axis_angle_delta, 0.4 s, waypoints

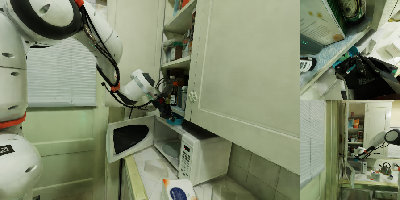R 651 -21 309, 51 -47 -72, -85 -39 -34, 5. Camera 53 -404 503, 71 69 -13, 70 -71 7

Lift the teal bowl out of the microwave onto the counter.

position: -7.0 1.7 1.3; rotation: 0.55 0.62 -0.56 0.3; gripper: 0.0
